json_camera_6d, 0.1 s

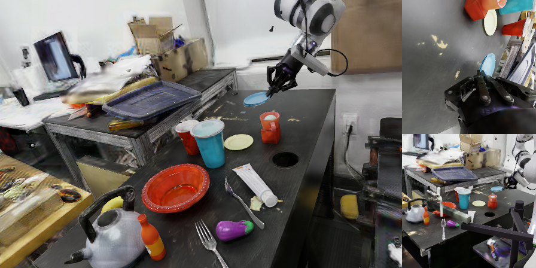R 251 -147 925, -49 77 41, -87 -42 -25, 5. Camera 441, -22 -86 -46
{"arm": {"position": [0.251, -0.147, 0.925], "rotation": [0.021, 0.481, -0.876, -0.870, -0.423, -0.252], "gripper": 0.005}}

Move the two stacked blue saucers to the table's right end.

{"arm": {"position": [0.274, -0.166, 0.949], "rotation": [-0.040, 0.480, -0.876, -0.863, -0.458, -0.211], "gripper": 0.000}}
